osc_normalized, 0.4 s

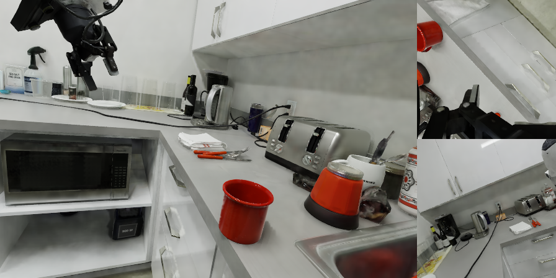R 514 17 214, 8 -52 -85, 15 85 -50, 88. Camera 124 -399 250, 91 32 -24, 37 -92 16

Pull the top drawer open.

[0.404, -0.190, -0.432, -0.424, -0.015, 0.263, -1.00]
